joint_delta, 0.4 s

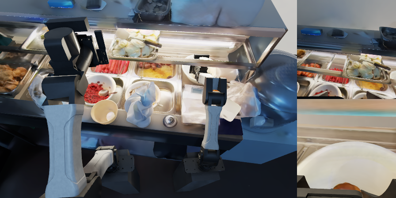R joints -9 145 104 17 -3 -1, 659 -312 -33, 91 -9 -41, -10 -100 -1, 52. L joints -1 56 86 -42 1 -1, 286 225 472, 98 0 -21, 0 -100 2, 74. Camera -164 47 842, 55 -1 -83, -4 -100 -2

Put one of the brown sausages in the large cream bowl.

R492505541436501491489
